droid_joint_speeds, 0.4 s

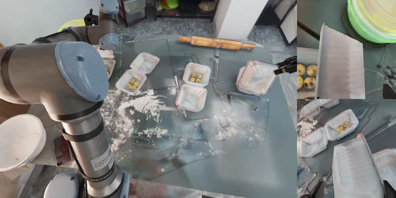R joints -110 -127 -68 -94 132 -83, 638 -470 193, 1 71 -70, 81 -41 -41, 88. L joints -78 -119 -88 -39 113 -80, 738 405 188, 29 45 -84, 94 3 34, 87. Camera 65 -25 781, 49 15 -86, 19 -98 -6

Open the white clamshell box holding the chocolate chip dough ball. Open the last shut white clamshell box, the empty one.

[0.02, 0.10, -0.18, 0.18, -0.07, -0.19, 0.00, -0.11, -0.20, 0.38, -0.46, 0.16, -0.10, 0.12]
